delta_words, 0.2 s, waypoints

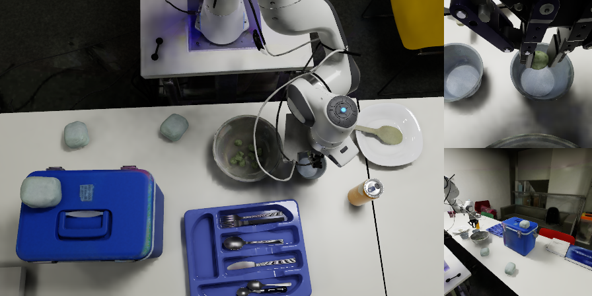R 258 1129 311, 2 100 0, -8 0 -100, 23. Camera 1248, -1 96 28, 100 1 0

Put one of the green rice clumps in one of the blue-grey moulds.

R right 17 down 55 near 13 cw 1 tipleft 1
